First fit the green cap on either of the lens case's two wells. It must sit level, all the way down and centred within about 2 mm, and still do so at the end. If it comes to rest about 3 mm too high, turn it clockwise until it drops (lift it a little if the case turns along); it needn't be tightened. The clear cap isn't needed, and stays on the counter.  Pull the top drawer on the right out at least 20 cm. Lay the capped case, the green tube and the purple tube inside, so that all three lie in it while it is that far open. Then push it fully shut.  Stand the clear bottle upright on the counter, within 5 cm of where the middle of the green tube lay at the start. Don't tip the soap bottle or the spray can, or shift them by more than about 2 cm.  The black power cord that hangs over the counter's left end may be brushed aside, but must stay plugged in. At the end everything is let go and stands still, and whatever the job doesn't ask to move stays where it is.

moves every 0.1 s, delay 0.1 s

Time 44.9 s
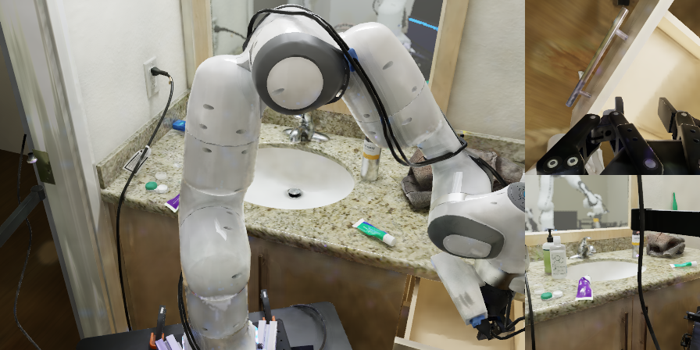C532 R605698441502599516473485595044e512559434

R484493593496430494500e493499521
R478492595496426494500e491498521
R471491594496425494500e489498520
R466490591496425494500e487498519
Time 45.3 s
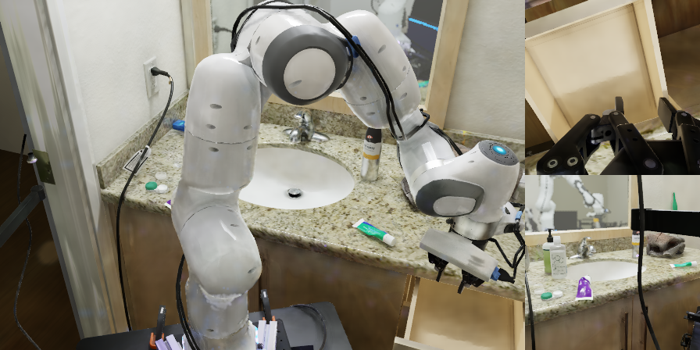C532 R600697466498599512423491563044e511559440

R462490585496427495500e486498517
R460490578497431495500e485498515
R461490569497436496500e486498512
R463490559498442497500e486498510
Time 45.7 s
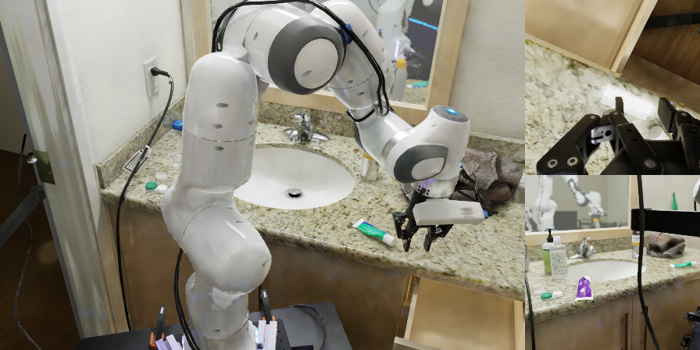C532 R587696496498600504401498486044e507559447

R468490548498451498500e488498507
R474491537499461498500e490498505
R483492524499472499500e492498502
R491493513500483499500e495498500
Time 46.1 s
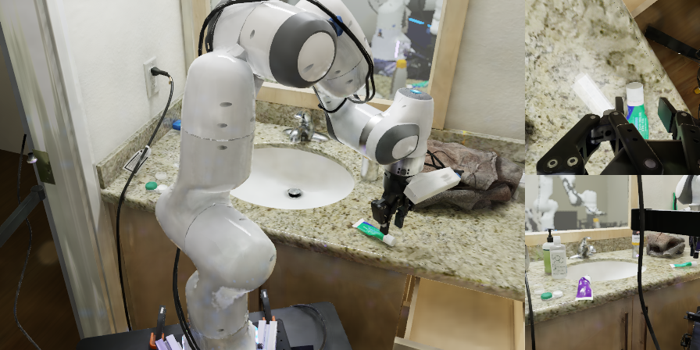C532 R577695510499600500418499443044e504559450

R496493506500490500500
R499493503501494500500
R499493503501496500500
R499493503501497500500
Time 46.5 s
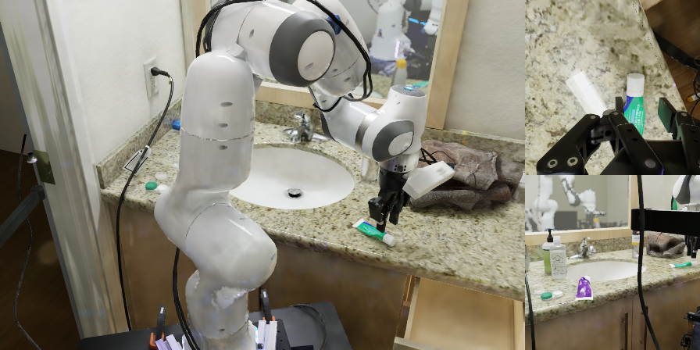C532 R575695512500600499423499436044e504559451

R499494503501497500500
R498495503
R498496503
R499498502
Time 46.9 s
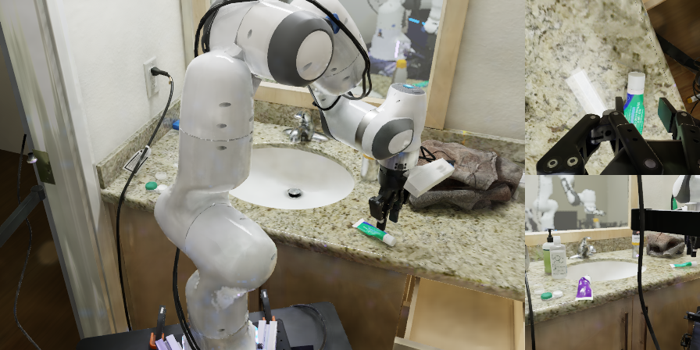C532 R575694512500600499425500434044e503559450

hold
hold
hold
hold
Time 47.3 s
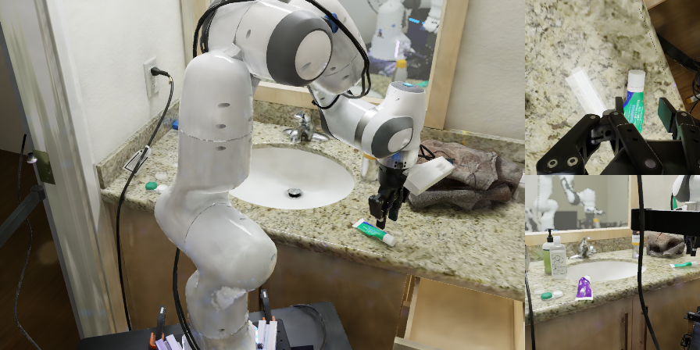C532 R575693513500600500426500433044e503558450

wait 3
R499516502500501501500
R498531502500503501500
R499531502
R501536503
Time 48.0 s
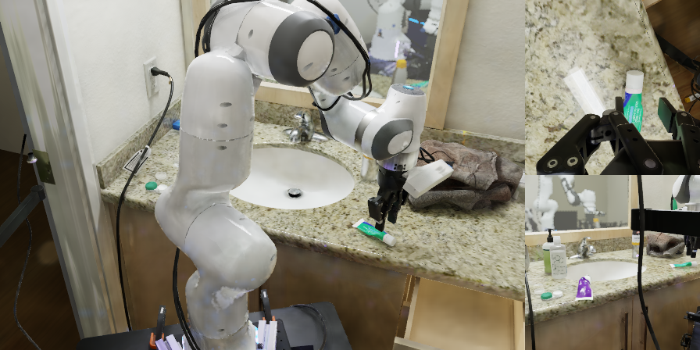C532 R575695512499600499425499434044e503559451

R503537504501502498500
R504528504502502498500
R503519504502502498500
R503511504502502498460
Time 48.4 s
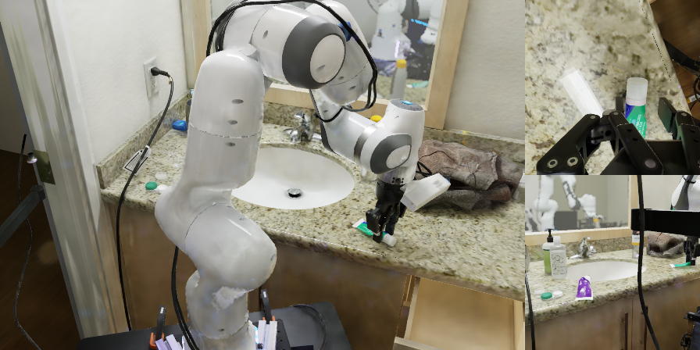C532 R574704512498600498425497434044e508561455

R503506505502502498460
R504504505502502498460
R504504504502502498468
R503505503501501498478
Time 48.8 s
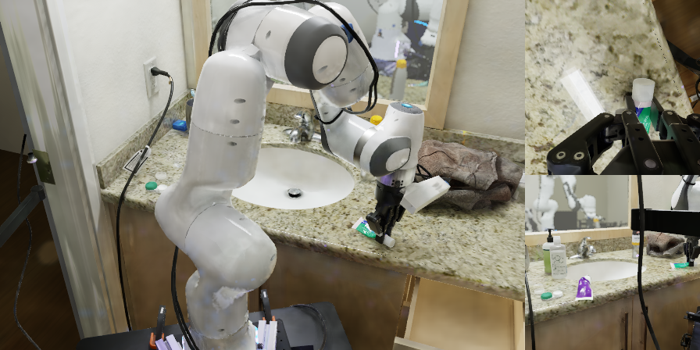C532 R574705512498600499425498434020e509562455

R501505502501501499482
R500504500500501499482
R499504499500501500482
R498504499
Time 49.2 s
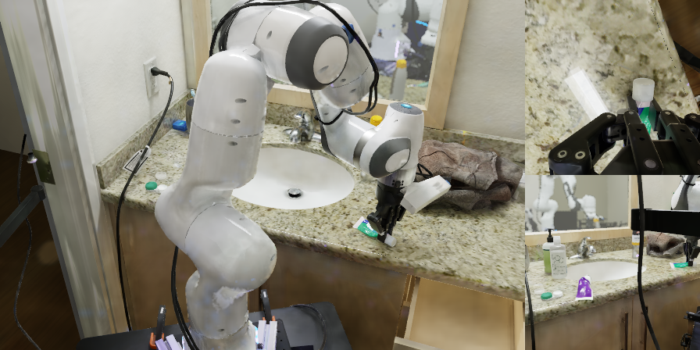C532 R575705513500600500424500435018e509562456

R498504499
R498504499
R498504499
R498490499
R498476499
R498462499
R497448498
R497452498
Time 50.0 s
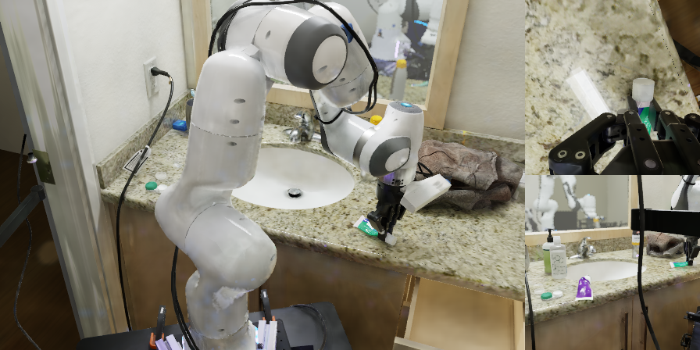C532 R576703513500600501424501436018e508562455

R497460497
R496472497
R496481496
R496485496
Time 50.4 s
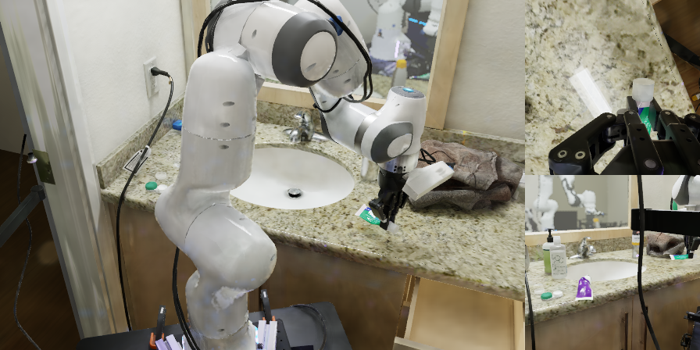C532 R576696514501600501424501436018e504559451

R496486496
R497486497
R498488498
R499492499
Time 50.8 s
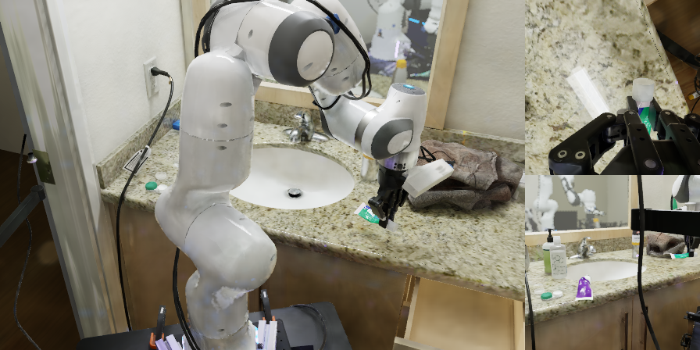C532 R575693513500600500424500435018e503559450

R500497499
hold
R501504500
R501504500
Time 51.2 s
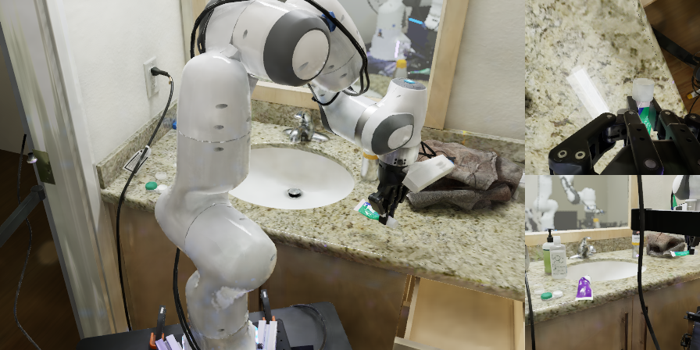C532 R575691513499600500424500435018e501558449

R501504500
R501504500
R501504500
R501503500
R501503500
R502501501
R502500501
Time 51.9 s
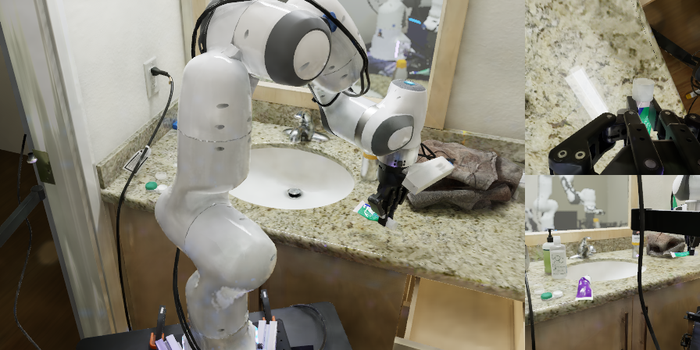C532 R574692513499600500424499435018e502558450

R503500501
R503499501
R502493490500505498490
R502486478499511496490
R502487464499516495490
R499488452499519494490
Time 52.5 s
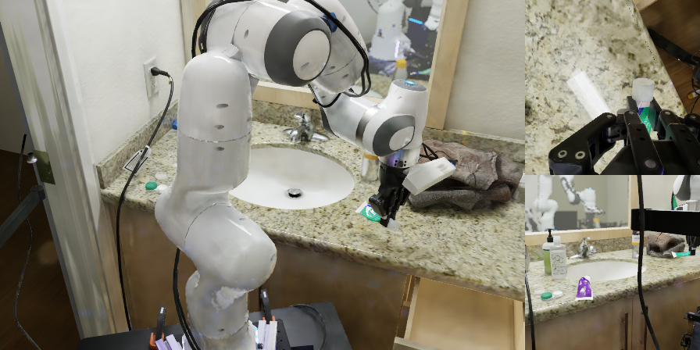C532 R575692512500600499422499438018e502558449

R497493446500521494490
R497497444501521494490
R499501446501521494490
R501503448501521493490
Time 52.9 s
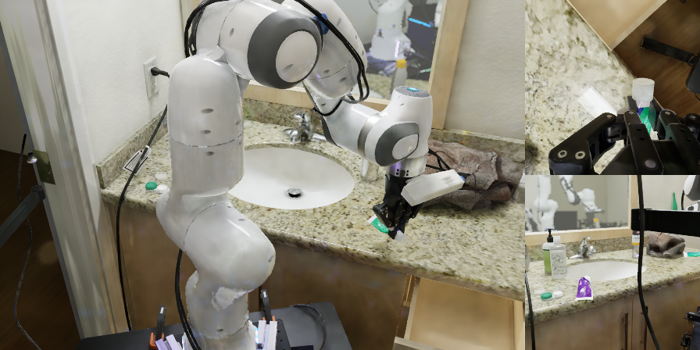C532 R578691497504600496410502457018e498556443

R504506450502521493490
R506508452502522493490
R509510453502522493490
R511511455502521493490
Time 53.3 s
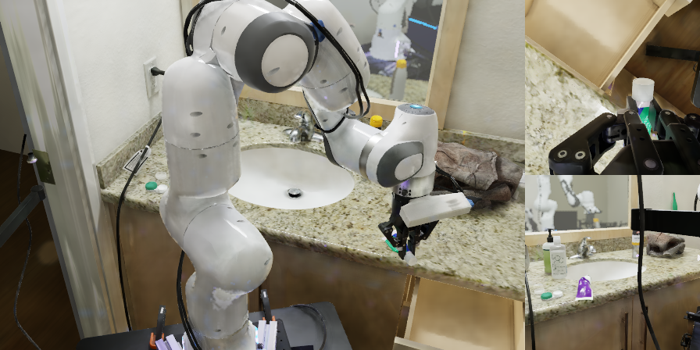C532 R582694482509599495403507477018e497555440

R514513458503521493490
R517516460503521493490
R521520463503521493490
R524523465502521493490
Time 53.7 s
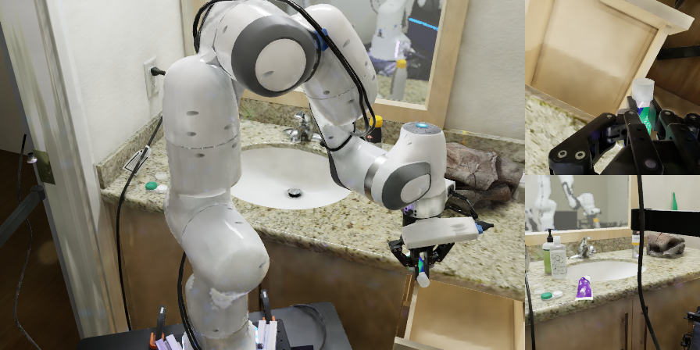C532 R587697470514599494401514498018e499556438

R527526468503521494490
R530527471503521494490
R536527475503519494490
R540528478502517494490
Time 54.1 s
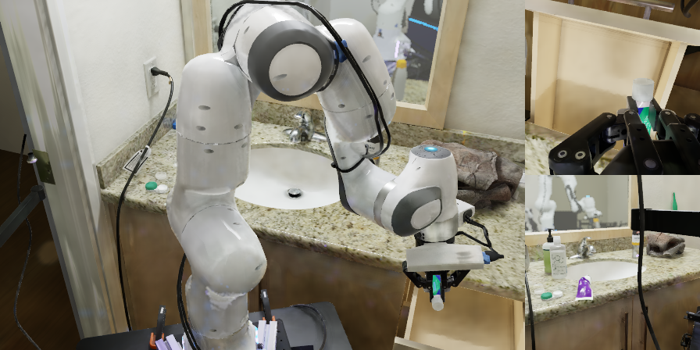C532 R595704460519598493404520518018e507558440

R541529480502515495490
R542531484501510496490
R543533486501506498490
R543533488501504498490
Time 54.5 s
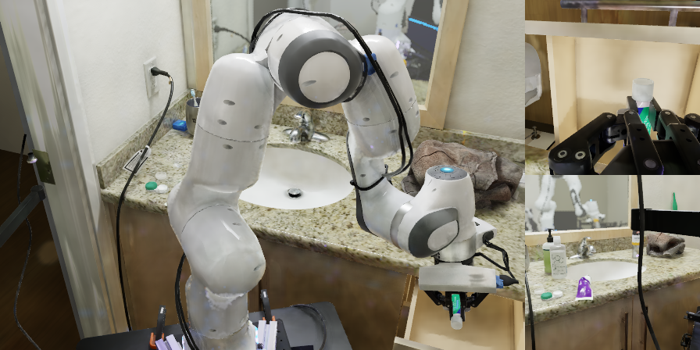C532 R605711454522597491408523531018e518564443

R543536492501503499490
R542538496
R540540499
R536543501
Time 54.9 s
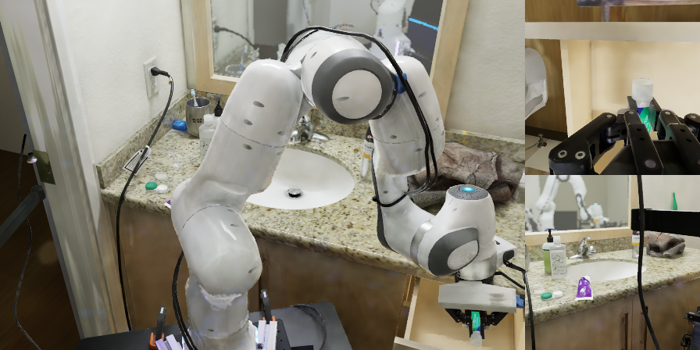C532 R616720451522597490409524533018e530572446

R532546502
R524544502
R517540503
R512534502
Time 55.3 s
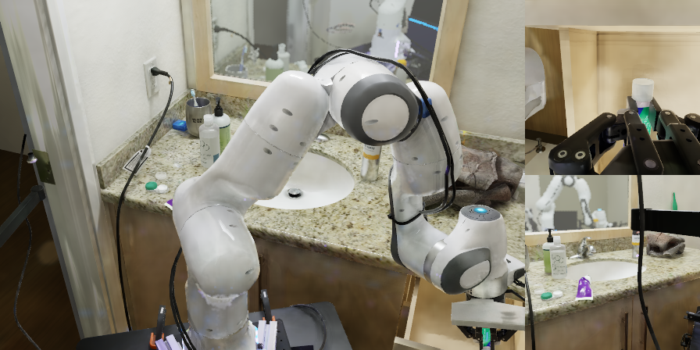C532 R623731451522597489409524533018e540580448

R508529502
R507519502
R506510501
R505505501502500499518
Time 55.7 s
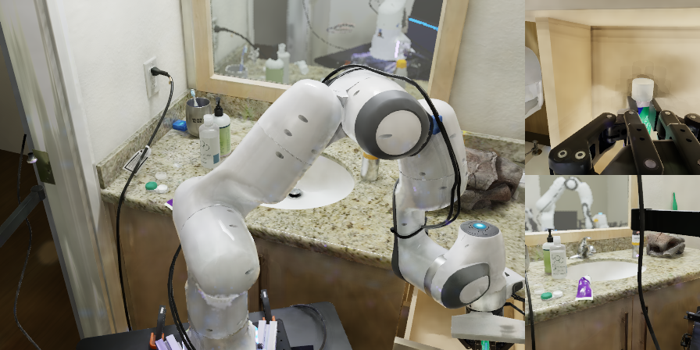C532 R624740451522597490409524533018e545588450

R503504500502500499518
R502504500502500500518
R502503500502500499511
R502501500
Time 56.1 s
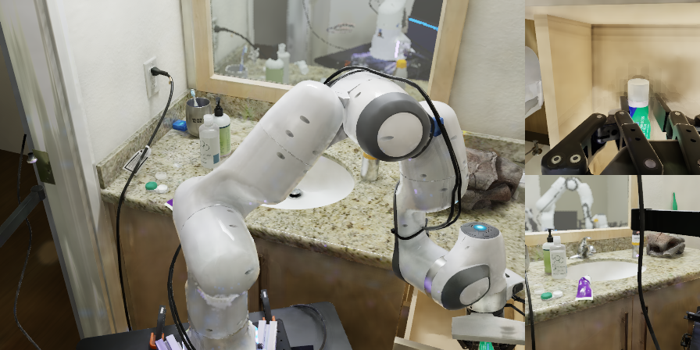C532 R625741451522597490409524533034e546589450

hold
hold
hold
hold
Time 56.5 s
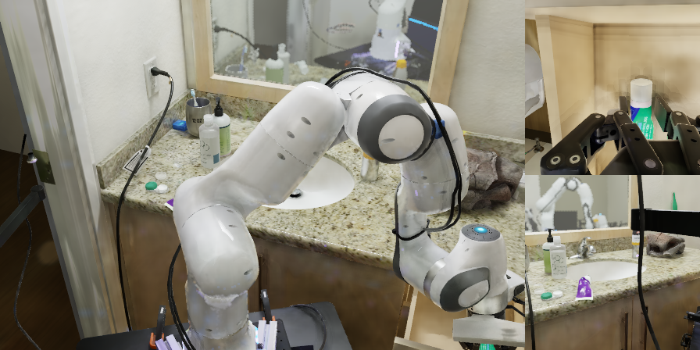C532 R626741451523597491409524533036e546589449

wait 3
R499484500
R499469500
R493451503
R485436506
R469428511499501503508
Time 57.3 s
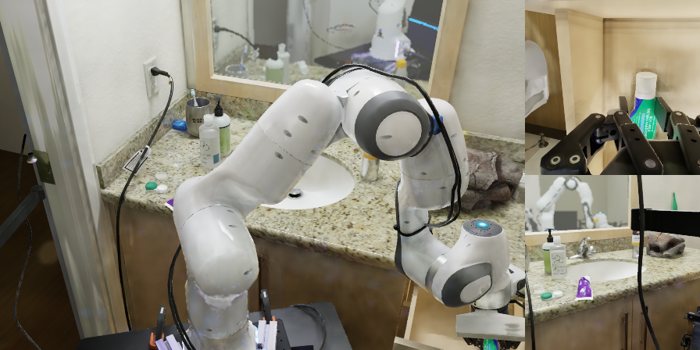C532 R628738452525597492409526533036e545587449

R456425516499501504508
R458443513499501504512
R453443513499502503506
R451443512498503503505
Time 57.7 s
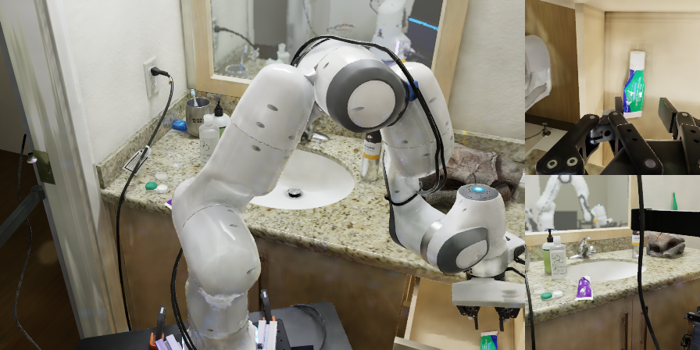C532 R623720457525597493409526532045e534574447

R448437514498503503500
R446430517498503503500
R456445510498502502500
R457444506498502501500
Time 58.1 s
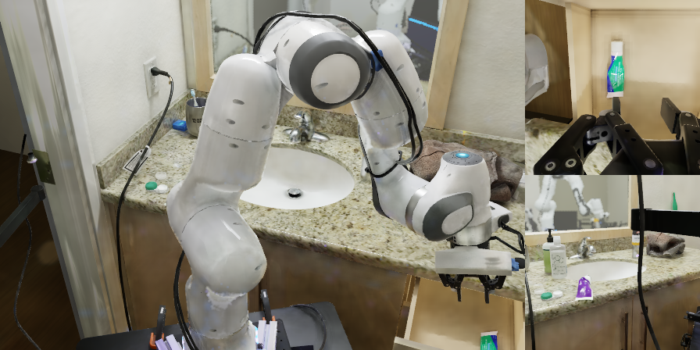C532 R614706463524597493409525532050e519564446

R457444504498503501500
R462451502498503501500
R468457500498502501500
R476472497498502501500
